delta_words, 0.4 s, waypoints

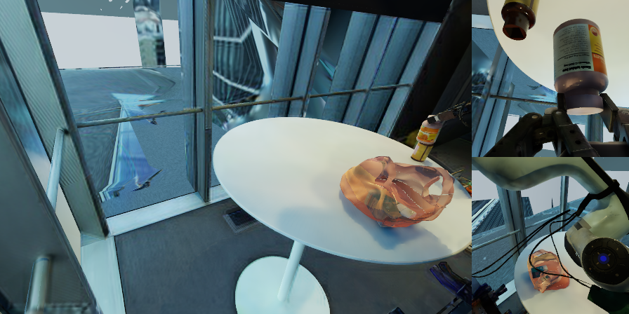R 704 248 743, -28 68 68, -87 13 -48, 39. Camera 449, 3 51 86, 100 -6 0

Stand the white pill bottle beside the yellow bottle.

R right 5 down 68 away 24 tipaway 2 cw 16 tipleft 9 close 39
